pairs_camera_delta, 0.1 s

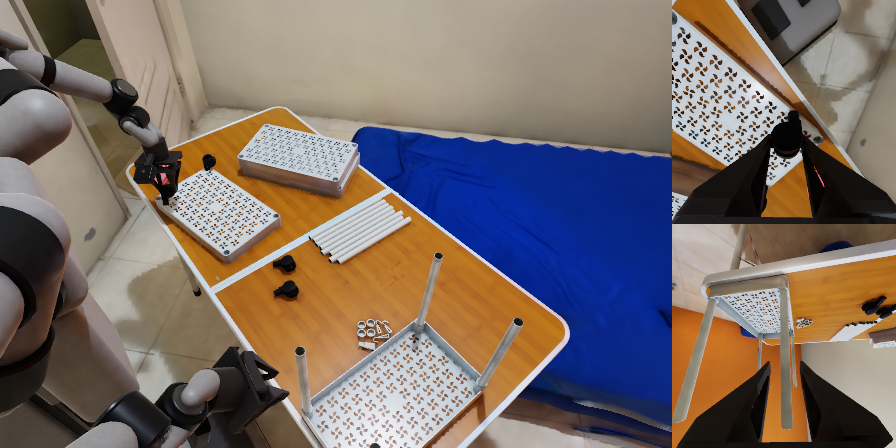R -93 253 671, 60 23 77, -50 -63 59, 36. L -441 -95 1123, 4 81 59, -100 3 4, 36. Camera 860, 0 -69 -73

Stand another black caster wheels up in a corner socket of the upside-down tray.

R: position x=+0 y=+0 z=+0 grip=+1 | L: position x=-22 y=-11 z=+16 rotation rx=+2.6 ry=-0.9 rz=+0.0 grip=-36
